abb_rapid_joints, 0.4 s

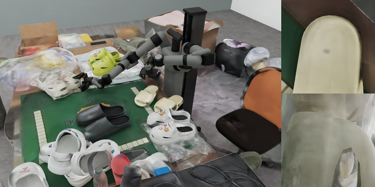R joints -57 -5 -49 -46 -23 62 10, 711 -113 59, 88 -45 -14, 12 -6 99, 68. L joints -105 85 -87 -132 28 -9 -84, 222 119 108, -25 -27 -93, -72 69 0, 89. Camera 798 1497 1013, -28 -78 -56, -94 34 0
T_ROB_R: MoveAbsJ [-57.5,-5.4,-49.1,-46.2,-23.3,61.9,9.8], vmax, fine, tool0;
T_ROB_R: g_MoveTo 68.5;
T_ROB_L: MoveAbsJ [-105.0,84.6,-87.3,-131.6,27.7,-9.4,-84.1], vmax, fine, tool0;
T_ROB_L: g_MoveTo 89.2;

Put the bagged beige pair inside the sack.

T_ROB_R: MoveAbsJ [-63.3,1.4,-52.5,-59.6,-25.3,69.9,-0.1], vmax, fine, tool0;
T_ROB_R: g_MoveTo 27.0;
